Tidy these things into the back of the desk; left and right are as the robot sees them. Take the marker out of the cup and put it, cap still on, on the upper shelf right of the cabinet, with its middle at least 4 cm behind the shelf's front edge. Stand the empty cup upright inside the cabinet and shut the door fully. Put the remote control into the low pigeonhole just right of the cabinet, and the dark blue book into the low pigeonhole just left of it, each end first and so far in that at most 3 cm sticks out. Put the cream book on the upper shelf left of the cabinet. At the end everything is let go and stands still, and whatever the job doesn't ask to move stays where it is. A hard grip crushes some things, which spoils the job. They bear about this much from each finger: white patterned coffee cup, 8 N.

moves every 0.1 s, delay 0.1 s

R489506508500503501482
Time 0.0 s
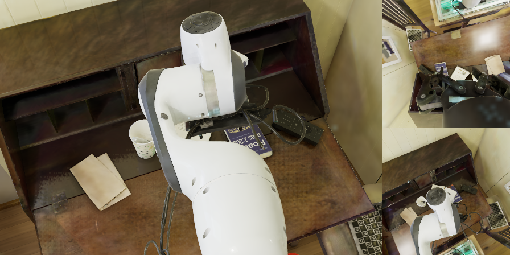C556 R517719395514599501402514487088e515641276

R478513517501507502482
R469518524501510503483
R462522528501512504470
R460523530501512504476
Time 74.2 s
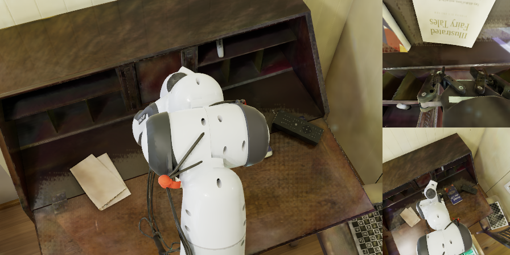C556 R484790466489589544403501475080e506661355

R518504483489505498500
R516502484491505499500
R514502484491505499500
R514502483491505499500
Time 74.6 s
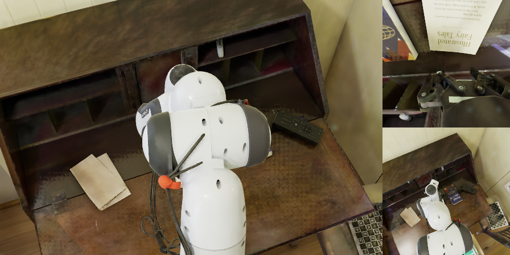C556 R488793463492594535403501477080e506661354

R514501485492504499500
R513500486493504499500
R512500486494504500500
R513500486494504500500
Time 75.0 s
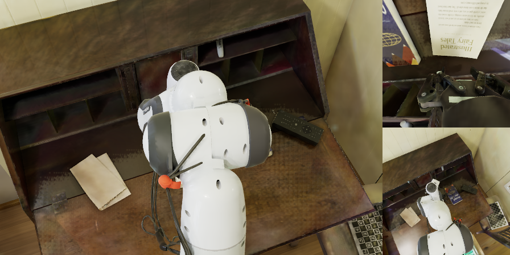C556 R490794461494596528402500479080e507661354

R512500486494504500500
R511499488495504500500
R508497490497503500500
R506497491498503500500
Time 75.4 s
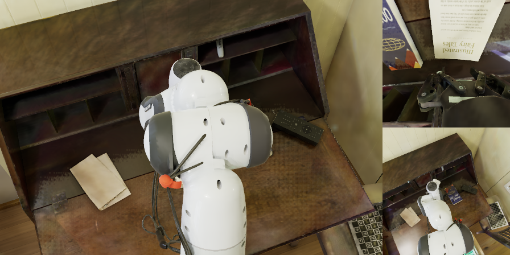C556 R492795459495597525402500480080e507661354

R506497491498503500500
R506497491498503500500
R506497491498503500500
R505497492
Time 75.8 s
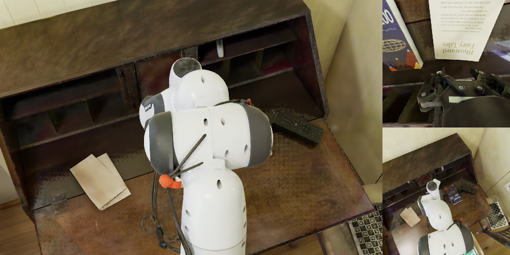C556 R492795459495597524402500481080e507660354

R504497493
R502498494
R500499495
R499500496
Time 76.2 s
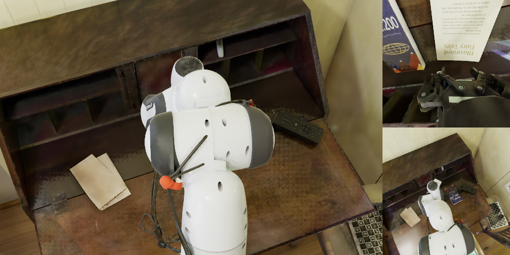C556 R494794458495597523401499483080e507660353

R499501498
hold
hold
R500500502
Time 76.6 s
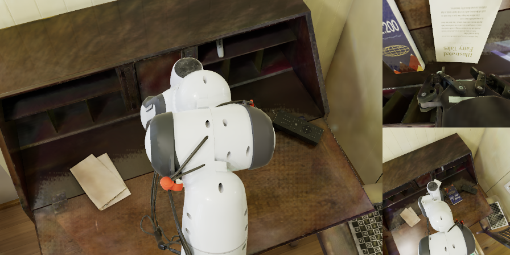C556 R493794457495597523402500482080e508659353

R500500502
R500500502
R500500502
R500500502
R500500502
R500500502
R500500502
R500500502
R499500502
R499500502
R499507503
R500514503
R500522503
R500528504
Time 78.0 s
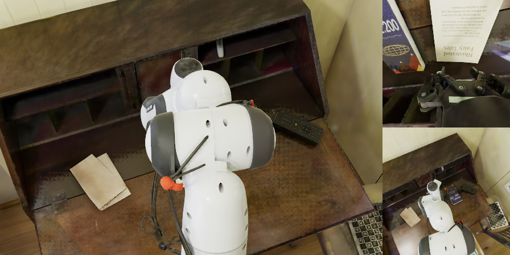C556 R493795457495597523402500482080e508660353

R500525504
R500518505
R501511503
R502506501
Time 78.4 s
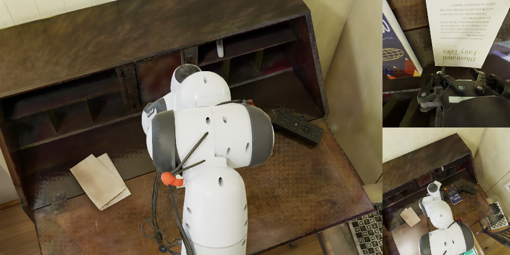C556 R493800456495597523402499482080e508662355

R501504489499497499500
R499505478498493499500
R498504464496489499500
R497502455494486498500
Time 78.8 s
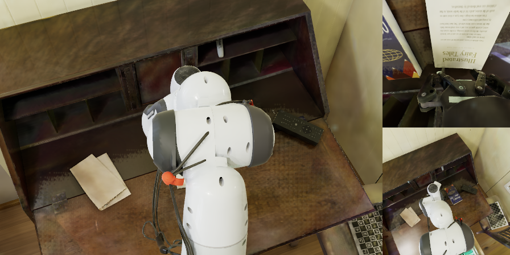C556 R492801454495597522402499478080e508661355

R499500446492483497500
R501499440491480496500
R502499451492485497500
R505498451492484496500
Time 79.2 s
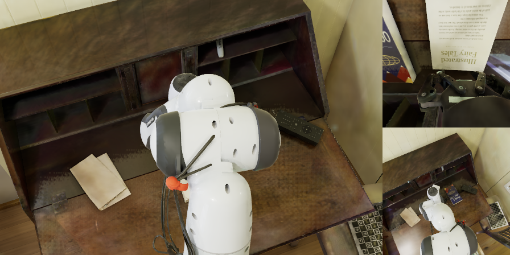C556 R490802442494599515407500464080e510658351

R506497449492483496500
R505497459494486496500
R507497455496485496500
R508498451498483496500
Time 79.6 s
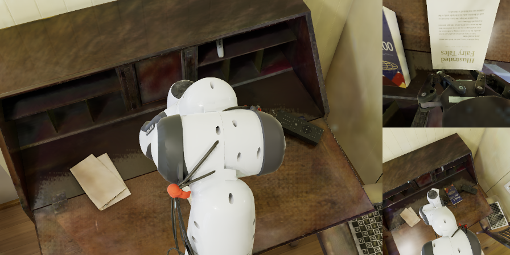C556 R490802432495599510412500452080e511655347

R508498459498486497500
R510499457500485497500
R511499455502484496500
R510499464502487497500
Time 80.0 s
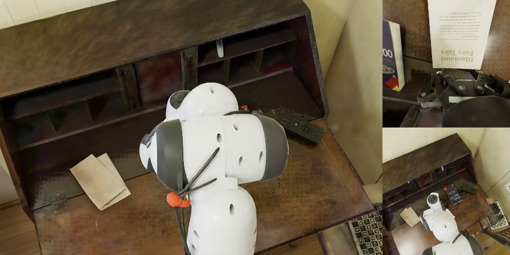C556 R492802421497600508420502440080e511651342

R512500459500486496500
R515500457499484494500
R513499467499487495500
R516500464498486493500
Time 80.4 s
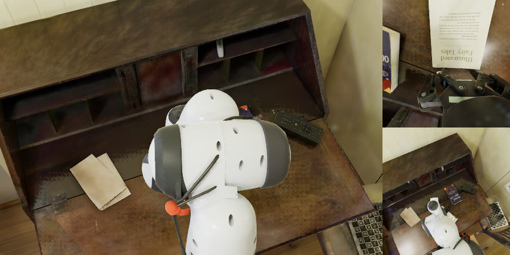C556 R494804408500600507430505429080e510649338

R518500461497484492500
R515500469498487494500
R517500465497486493500
R519500462497485491500
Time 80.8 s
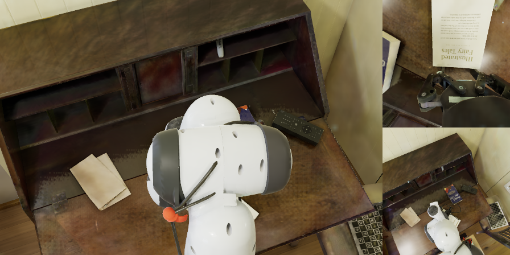C556 R497805400505600504438507422080e510647335

R516499470498488493500
R519499466497488492500
R521499464497487491500
R518498472498490492500
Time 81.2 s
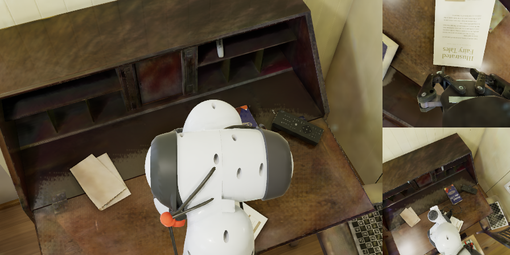C556 R502807391512599503451508413080e510646333

R526498473497497492500
R533498476496502491500
R540498479496507492500
R543498482497510494500
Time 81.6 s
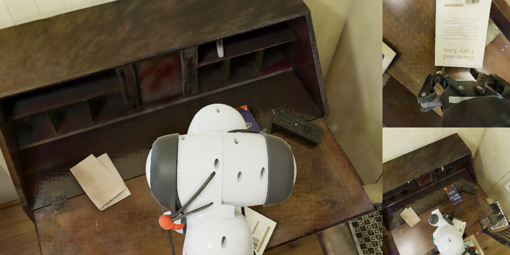C556 R509808384518598499453508412080e511645331

R539498485498511497500
R535498486499510498500
R531498485499508499500
R528498485500507499500
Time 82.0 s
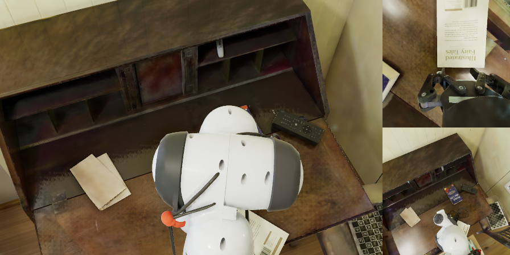C556 R519809380520598496445507417080e513645330

R515495492500505500500
R502493499
R495475503499504505500
R492458503497507511500
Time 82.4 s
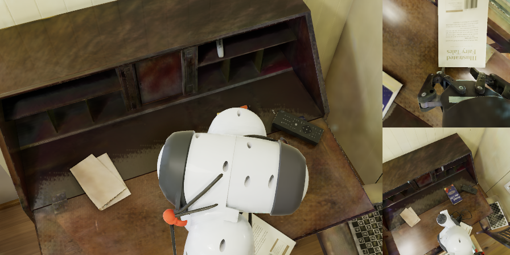C556 R522808379519598494441507420080e514644327

R505451497495508516500e490480438
R517448490494508519500e495482435
R528454483493508523500e502486444
R532462480494507525500
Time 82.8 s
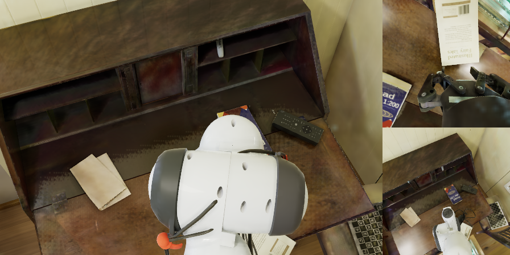C556 R526797378503599487433492427080e513641318

R532470482494506525500
R533475485493506525500
R534477487493507525500
R536478490493507525500
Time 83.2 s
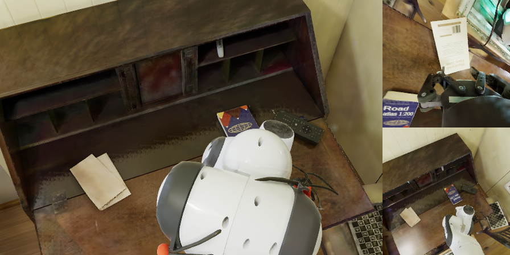C556 R537789371479596481431472434080e516639311

R538480491493507525500
R539482493493507525500
R537485495493507524500
R534488498494506522500
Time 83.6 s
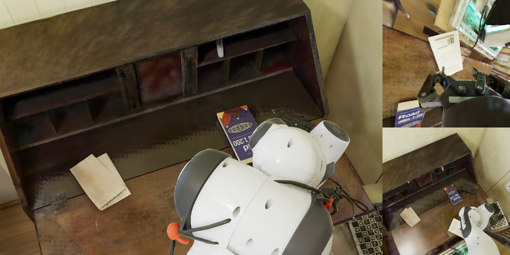C556 R549782365457587477434452442080e521641314

R529491500495505519500
R519496504497503514500
R515496506498503512500
R512496506499502511500
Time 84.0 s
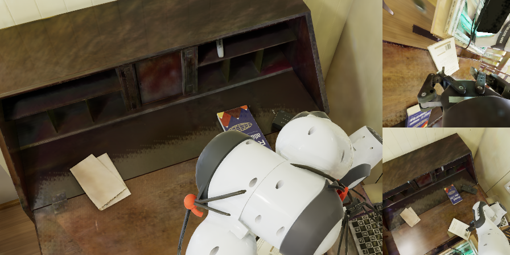C556 R556779362444579474439440449080e527644322

R511494506500502510500
R511494506500502509500
R511495506501503509500
R510495506501503509500
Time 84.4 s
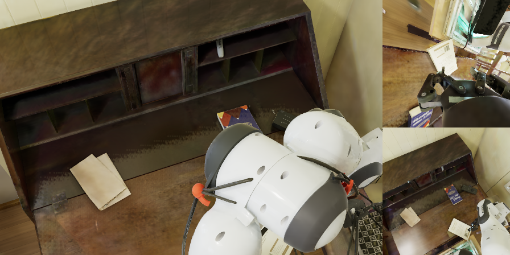C556 R559778361439575474441435452080e530646326

R510496506501502509500
R510496506501502508500
R507497507501502507500
R504498508502501506500
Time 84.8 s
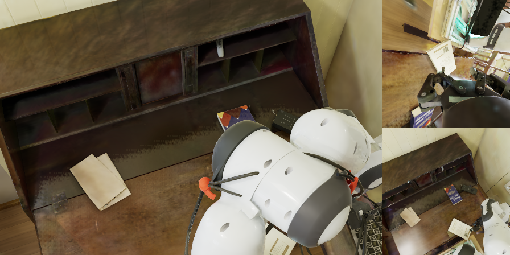C556 R562777360435571473443432454080e532648328

R502498509503501505500
R501498509503501504500
R500498509503501504500
R500498509503501504500
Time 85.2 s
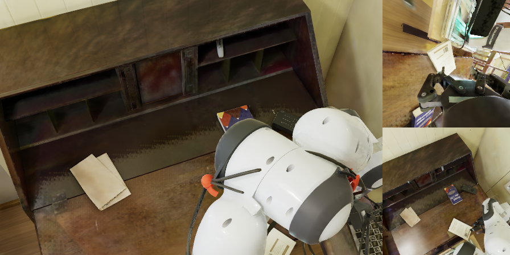C556 R562777361434570474444431454080e533648330

R501499507502501503500
R501500505
R500501502
hold
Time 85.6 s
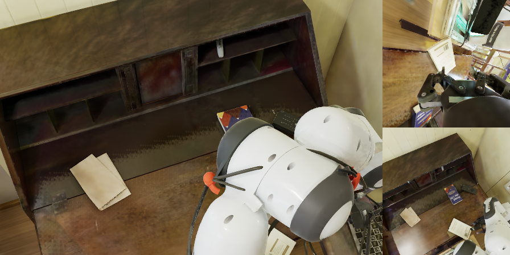C556 R562777363432569476446430453080e533649331

hold
hold
hold
hold
hold
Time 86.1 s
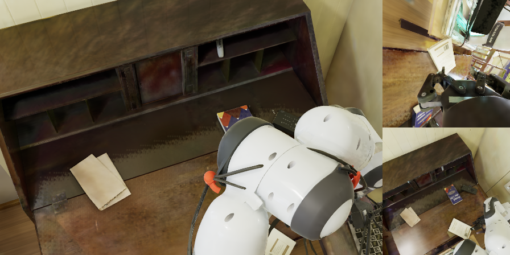C556 R562777363432569476446430453080e534649331

hold
hold
hold
R502509495498505505500
R504518491496510511500
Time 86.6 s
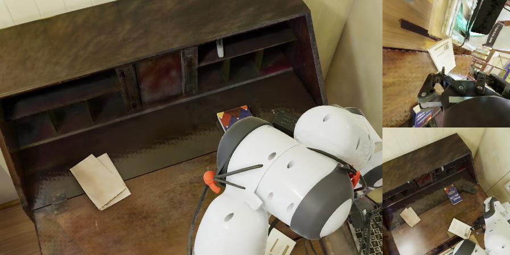C556 R562777362430568477446429455080e536651333

R507528487494515516500
R512535485493516519500
R514539485493517520500
R515540487493517521500
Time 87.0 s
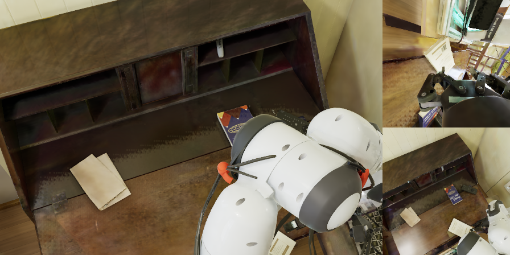C556 R562783358418556485451419466080e543658338

R514540488493516521500
R513539489493516521500
R512544490493516521500
R512548491494516521500
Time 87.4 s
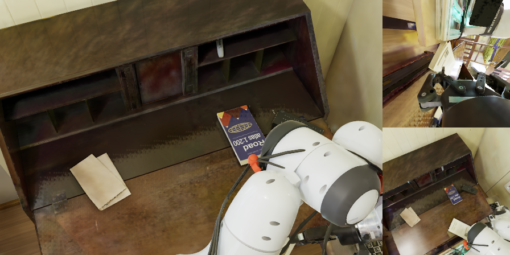C556 R565793354408538497463409480080e556673344

R509538494495511516500
R507541496496509513500
R505542500497507510500
R504540502498505509500
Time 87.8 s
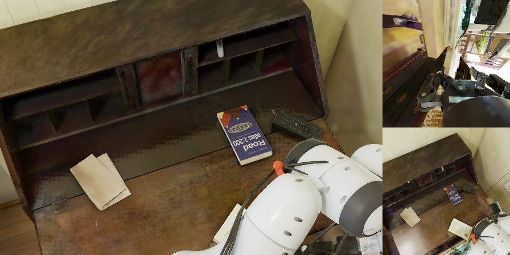C556 R567805351404526507474404487080e567688345

R493528503498504507500
R483516503498502505500
R475505504499502503500
R471499505
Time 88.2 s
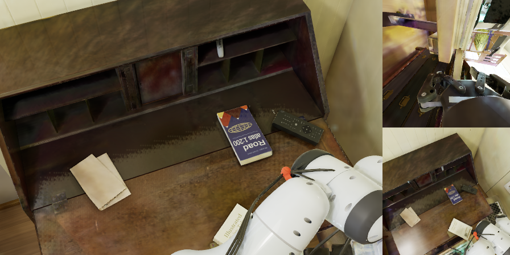C556 R564811351402520508479403488080e570696345

R471498504
R472498503
R480495501499501498474
R486493500500501498474
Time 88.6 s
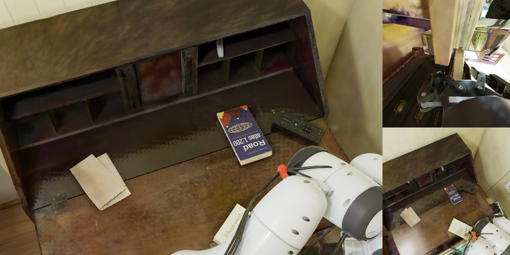C556 R557811352402518508481402489078e569695347

R491492500500501498460
R494493500500501498464
R495493499500501498460
R495492498499501498460
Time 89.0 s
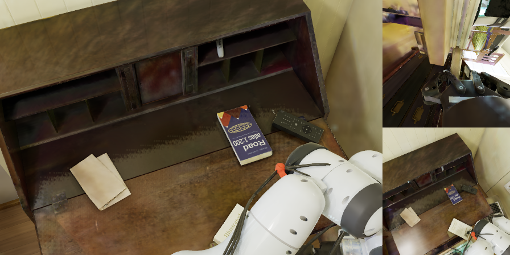C556 R557809353402519509480403489041e568692347

R494486498499501499460
R494481497499501499468
R495474498499501498470
R495467497499500499470
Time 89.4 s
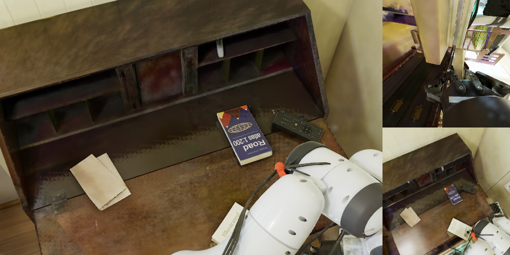C556 R557806353402519510480403488029e567689346

R488457499498500499472
R482448501498500498474
R482458500498499498475
R483468497498499499476
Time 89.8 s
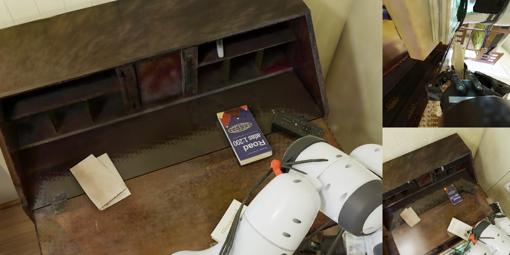C556 R555796354403520511479403488025e564682344

R486480494498499500476
R489489492
R492493491
R493494492
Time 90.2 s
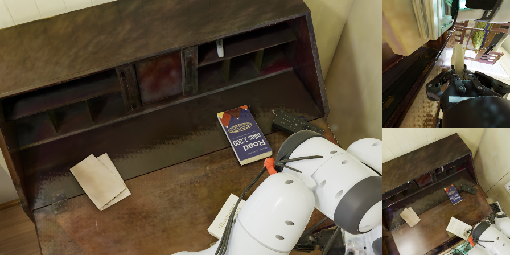C556 R553792354403520510479403488025e561676343

R495494494
R497494497
R499495500
R500497501
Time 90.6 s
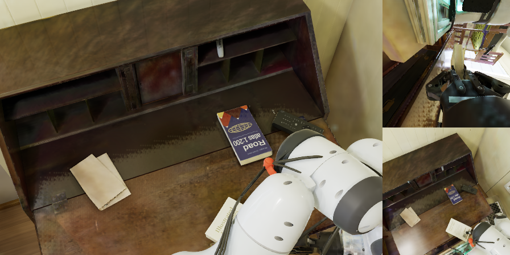C556 R552791353402520509479403490025e560675342

hold
hold
R500502500
R501502500
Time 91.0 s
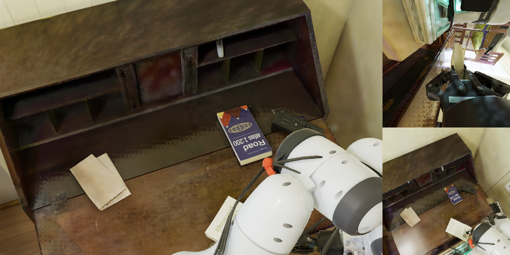C556 R552790353403520509479403489025e560674342

R501502500
hold
hold
hold
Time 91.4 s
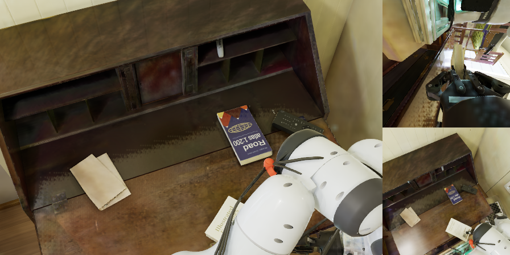C556 R552791353403520510479403489025e560674342

hold
hold
hold
hold
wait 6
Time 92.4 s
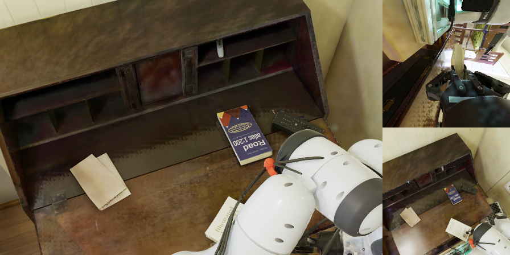C556 R552791353403520509479403489025e561675342

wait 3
R486495507500502501490
R473491514499504502490
R461487520499506502490
R464487519499506501490
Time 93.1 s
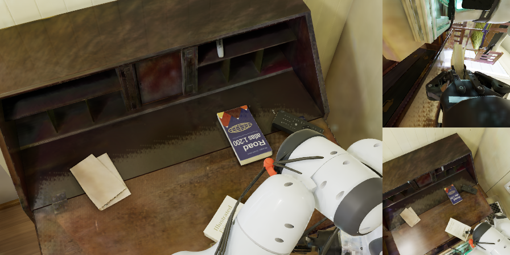C556 R548791355402518511481402490025e559674342

R461485520499506500490
R459483521499507500490
R455482523499509500490
R463484518499508499490
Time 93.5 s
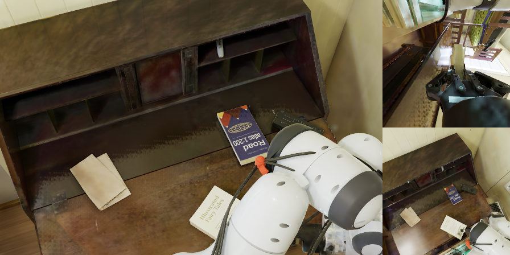C556 R538788361402515514484402491025e555671343

R461484518499508499490
R460483520499508499490
R456482523499509499490
R463484518499508499490
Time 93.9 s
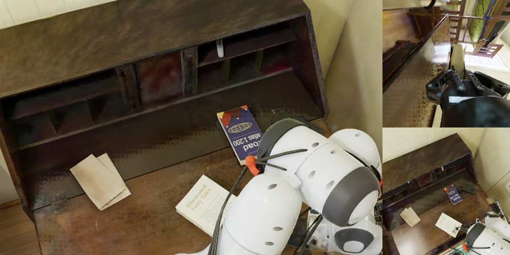C556 R526784368403513520485401493025e550666342

R461484517499508499490
R460484518499508499490
R457483521498509499490
R464485517498508499490
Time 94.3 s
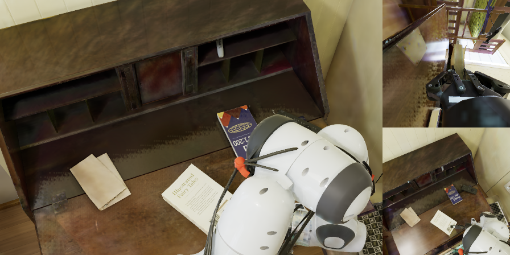C556 R517782372404511525487401494025e546662342

R462485517498507499490
R461484518498508499490
R457483520498509499490
R465486515498507499490
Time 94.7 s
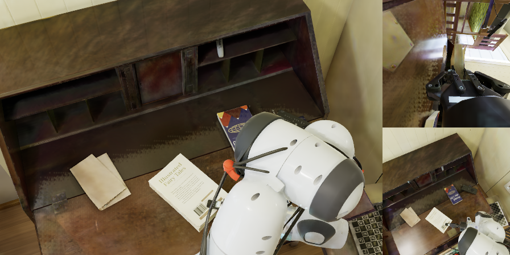C556 R506778379405509530489401495025e540658341

R464485514498507499490
R463485516498508499490
R459484519498509499490
R466486514498507499490
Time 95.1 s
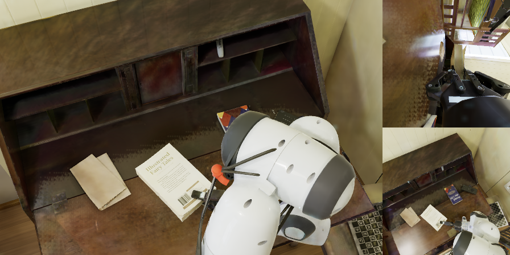C556 R495775385407508536490401496025e535655339

R464486513497507499490
R463485515497508499490
R460484517497509500490
R467487512498507499490
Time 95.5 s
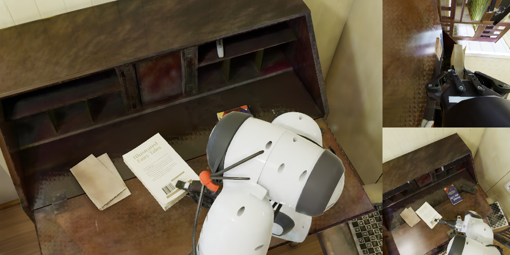C556 R486772390409506540492400497025e530652338

R466487511498506499490
R465487513497507499490
R462486517497508499490
R468488511497506499490
